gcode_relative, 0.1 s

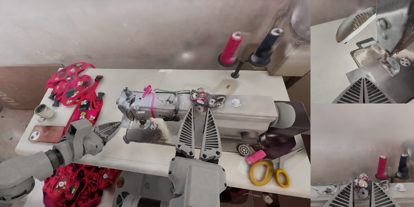R 499 -156 261, 98 -7 -19, -7 -100 1, 30. L 523 144 43, 66 -37 -66, -49 -87 0, 0. Camera 355 -113 594, 44 18 -88, 13 -98 -14

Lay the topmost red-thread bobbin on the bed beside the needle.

T1 G91 G1 X0.0 Y0.0 Z0.0 A0.0 B0.0 C0.0 S30.9
T2 G91 G1 X1.0 Y1.7 Z-0.7
